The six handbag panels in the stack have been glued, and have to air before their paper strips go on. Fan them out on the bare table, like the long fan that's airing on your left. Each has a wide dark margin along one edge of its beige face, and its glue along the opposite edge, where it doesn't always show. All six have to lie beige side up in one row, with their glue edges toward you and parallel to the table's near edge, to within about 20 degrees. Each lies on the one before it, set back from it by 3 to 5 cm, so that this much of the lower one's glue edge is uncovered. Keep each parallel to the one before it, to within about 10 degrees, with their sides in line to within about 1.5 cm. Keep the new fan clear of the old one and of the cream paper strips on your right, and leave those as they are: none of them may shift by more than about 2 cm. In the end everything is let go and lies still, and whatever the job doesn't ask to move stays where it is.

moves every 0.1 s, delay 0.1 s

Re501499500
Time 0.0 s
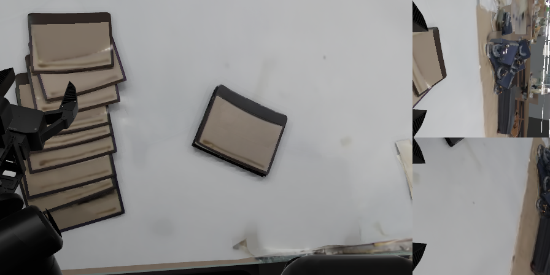C570 R657666318464559572590501543094e661676217 L462668332517529594598497483095e480694216

R502501501500500499500e502498499
R504502501499500498500e505495498
R506502502498499497500e508492498
R508502503498499496500e510490497
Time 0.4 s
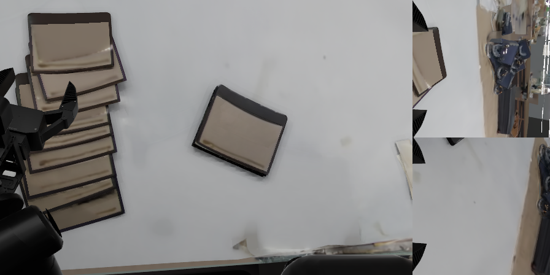C570 R657666318465561571590500544094e663674216 L462668332517529594598497483095e480694216

R509503505498499495500e512488496
R510504505498499495500e513485495
R511503506498498495500e515483495
R512502507498498494500e516480496
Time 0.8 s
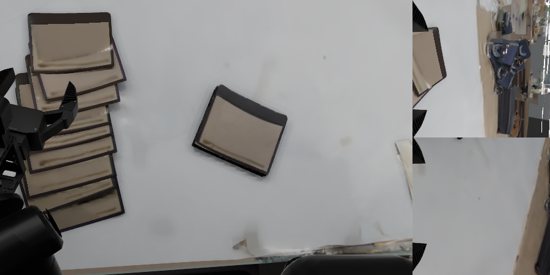C570 R661668321467565569588495547094e668668215 L462668332517529594598497483095e480694216

R511501509498498493500e517477498
R509501510498498494500e518475499
R508500512498498494500e518472500
R508498514499498494500e518470501
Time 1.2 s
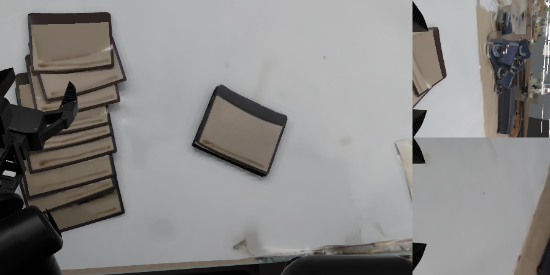C570 R664668325471569566586488550094e675658215 L462668332517529594598497483095e480694216

R505496516500498495500e517468503
R502495518500499496500e516467506
R499493520500499497500e515465509
R496491522501498497500e513464512
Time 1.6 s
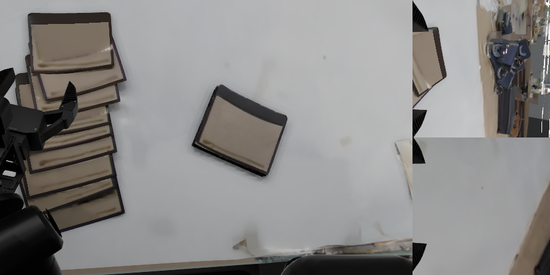C570 R663666332473570566584484552094e681647216 L462668332517529594598497483095e480694216

R493490524e511464515
R489490526501500499500e509464518
R485489529502501501500e507464521
R482489530501502502500e504465524
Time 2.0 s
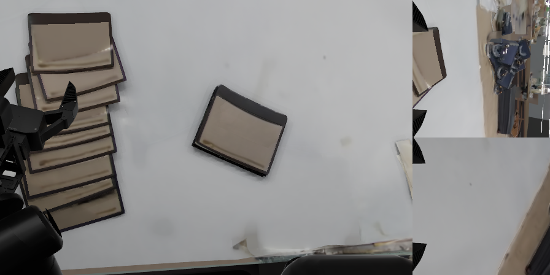C570 R657661344473568568583482552094e685630225 L462668332517529594598497483095e480694216

R479489531501503502500e501466527
R476489533501504503500e498468529
R473492532501505504500e495471532
R471494533500506505500e492474534
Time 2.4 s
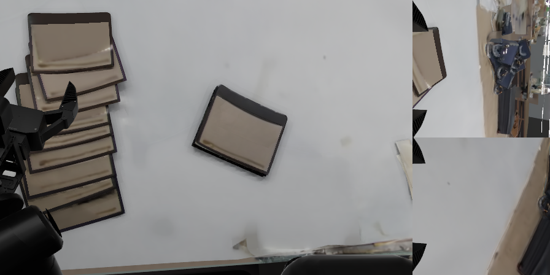C570 R647657357473566571587485547094e684617236 L462668332517529594598497483095e480694216

R469496532499507506500e489476536
R468499531498509506500e487479538
R467505529496510506500e484484538
R465507527495510506500e481487539
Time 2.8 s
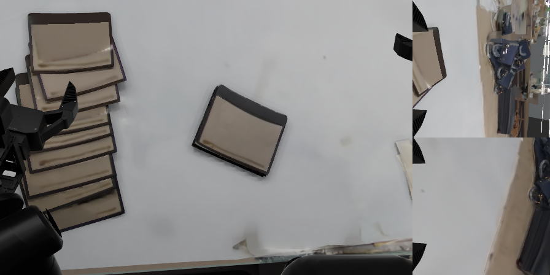C570 R633656369476565572593495535094e679609251 L462668332517529594598497483095e480694216

R465511524494511506500e479490538
R465515520493512506500e477494537
R464519516491512505500e475497537
R464523512489512505500e474500536
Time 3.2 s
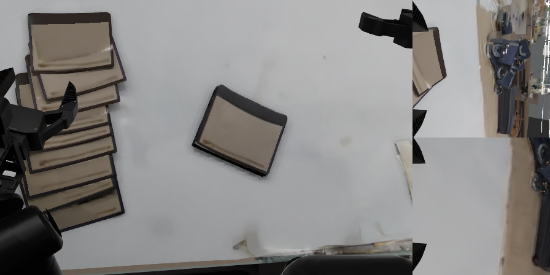C570 R618661377483571568598506518094e670606266 L462668332517529594598497483095e480694216

R464525507488512504500e473503533
R466528501487513503500e473506530
R465530496487512503500e473507528
R465531491486511502500e473509525
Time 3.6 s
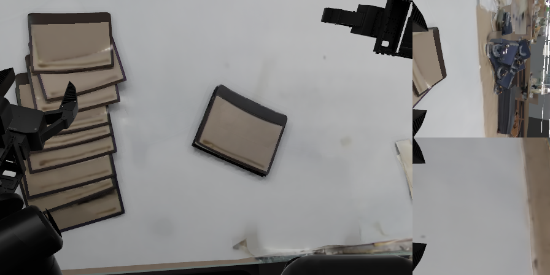C570 R604673377491582556599513498094e659607278 L462668332517529594598497483095e480694216

R467531487485510501500e472510523
R467530483485509501500e473511521
R470528480485509501500e475512518
R470526478485507500500e475512516
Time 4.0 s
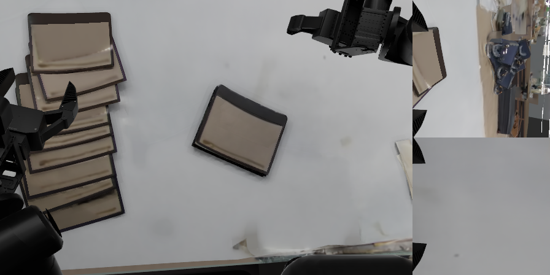C570 R591685370497593537598511481094e648611286 L462668332517529594598497483095e480694216

R472523477485506500500e476512514
R474520477486506500500e479512511
R478517478488505500500e482511509
R480515479489504499500e484509507
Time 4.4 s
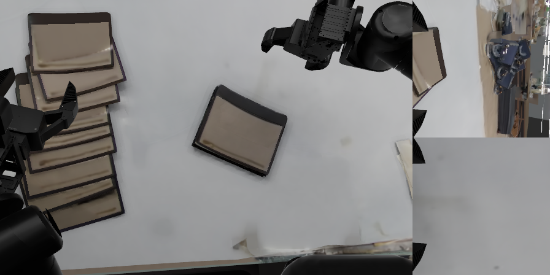C570 R581693360500599517596505471094e639616291 L462668332517529594598497483095e480694216

R484512482490503499500e486508506
R486509485493502500500e489506504
R491506490495502500500e493504502
R495503493497500500500e495503502
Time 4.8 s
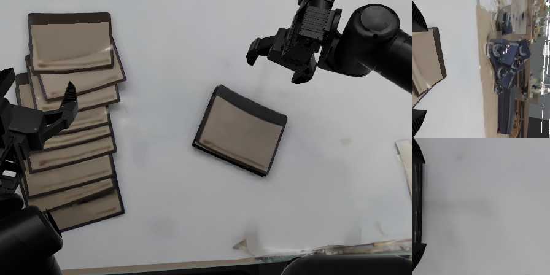C570 R576697353502600506594500467094e635618293 L462668332517529594598497483095e480694216

R497501498e498502501
hold
hold
hold
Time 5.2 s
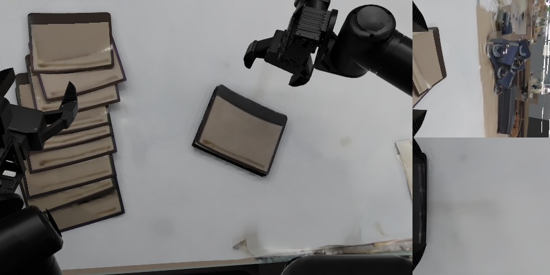C570 R575698353502600505595500467094e634619293 L462668332517529594598497483095e480694216

hold
R499506499
R499512498
R498515497500501500500
R499516497e500520499
R499516497e500522499
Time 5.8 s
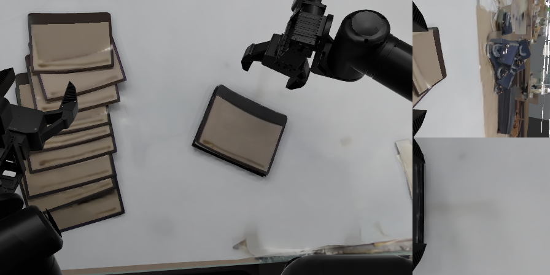C570 R575702352503600506594499467094e634622293 L462668332517529594598497483095e480694216

R497516496499501501494
R498514498499501500494
R498515499500501500495
R499515498e499515498
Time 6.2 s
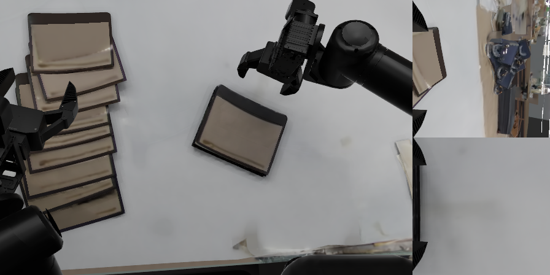C570 R574708352502600505594500466090e634628293 L462668332517529594598497483095e480694216

R500515497e500516498
R498510497
R499507499
R499508500
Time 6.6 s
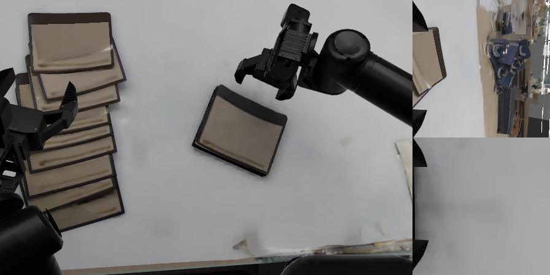C570 R574713350502600505594500466089e633632293 L462668332517529594598497483095e480694216

R499510499
R499510499
R500509498
R500508499e499511498
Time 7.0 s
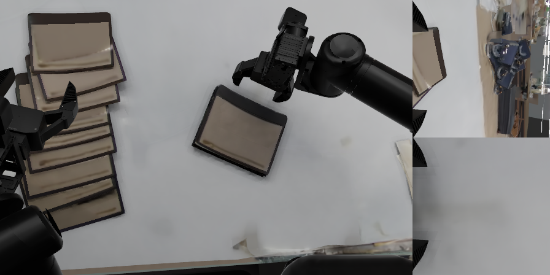C570 R573716350502600505594500466089e633633292 L462668332517529594598497483095e480694216

R500507499e499511498
R498506498499501501500
R499505499
R499505500
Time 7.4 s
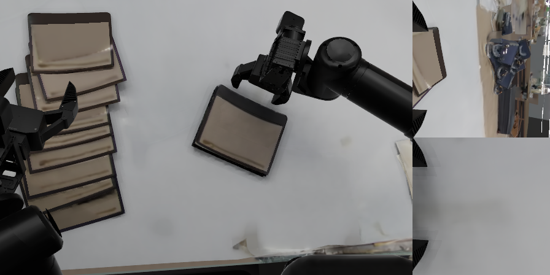C570 R573718350502600505594500465089e632636292 L462668332517529594598497483095e480694216

R499504500
R499503500
R500503500
R500504499
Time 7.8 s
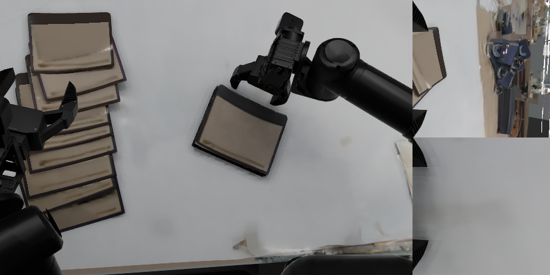C570 R573719350502600505594500465089e632637292 L462668332517529594598497483095e480694216

R501505499
R501505499
R501505500
R500504500
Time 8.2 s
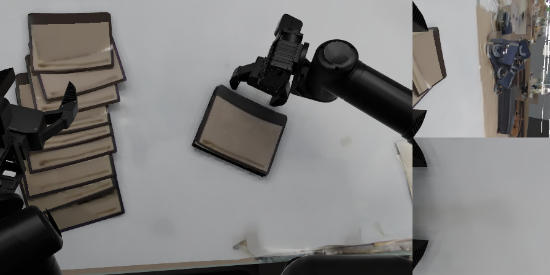C570 R573721350502600505594500465089e632637292 L462668332517529594598497483095e480694216

R500505499
R500505499
R501505499
R501505500
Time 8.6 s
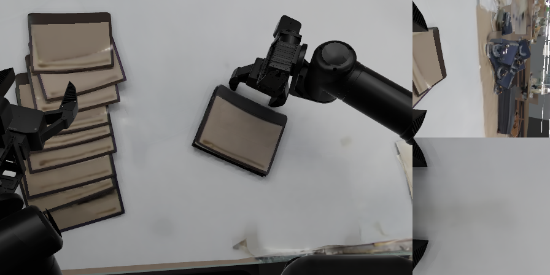C570 R573722350502600505594500465089e632638292 L462668332517529594598497483095e480694216

R501504500e500506498
R501503500e500506498
R501502499
R501502499500501500496
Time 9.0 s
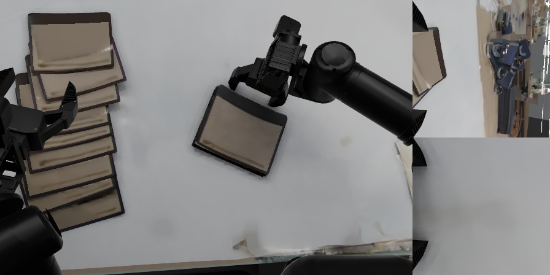C570 R573722350502600505594500465090e631639292 L462668332517529594598497483095e480694216

R501502499500500500495
R501502498
R500502498500500500506
R500503499
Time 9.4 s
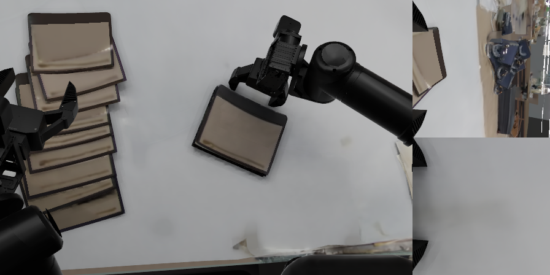C570 R573722350502600505594500465089e632639291 L462668332517529594598497483095e480694216

R500503499
R501503499
R501503499
R501503499
R501503499
R500502498499500500514
R500502498499500500506
R499502494500501500505
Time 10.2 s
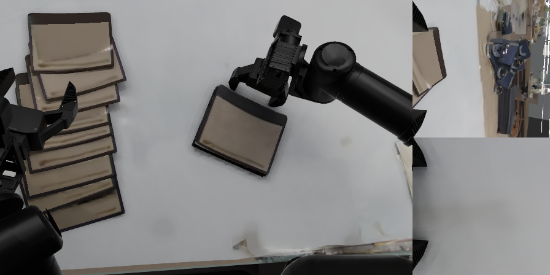C570 R573722350501600505594500465091e632639291 L462668332517529594598497483095e480694216

R497501492
R497501490
R498500491
R493500492500494499500
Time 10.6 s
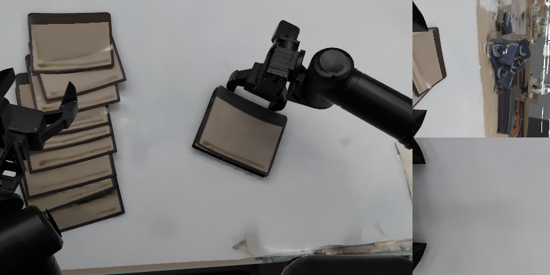C570 R571723346501600505593500465094e633640291 L462668332517529594598497483095e480694216

R488500494500488499500
R490500497500491500500
R491501496500491500500
R489501495500488500500
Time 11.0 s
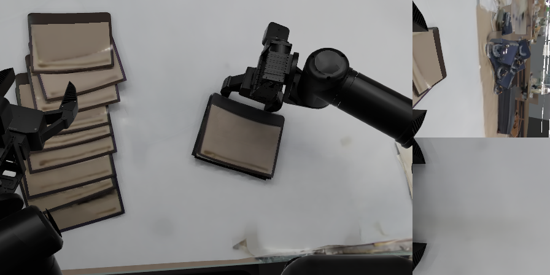C570 R568723345501600505597500476094e631639291 L462668332517529594598497483095e480694216

R490500495500491500500
R492500495500491500500
R490501493500488499500
R491501494500491499500
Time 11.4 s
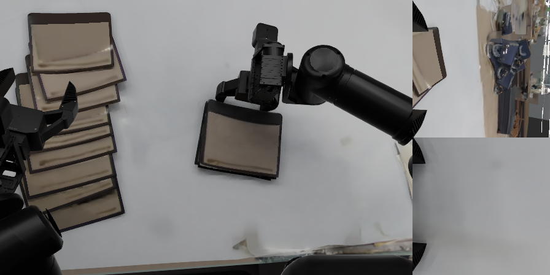C570 R564723343500600506600500493094e629638292 L462668332517529594598497483095e480694216

R491501494500491500500
R491501493500488500500
R492500494499491500500
R497500491499497500500
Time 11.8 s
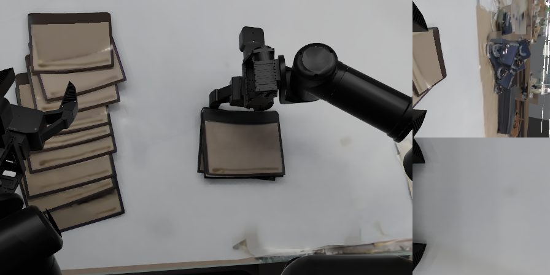C570 R560723340499600505600500506095e627638293 L462668332517529594598497483095e480694216

R501501487
R501502486
R500496494
R500491501
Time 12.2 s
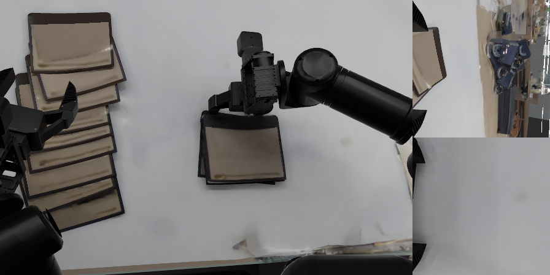C570 R560722337499600505600500506095e628637293 L462668332517529594598497483095e480694216

R500491504
R500488504e500489503
R499486500e501488502
R500484501
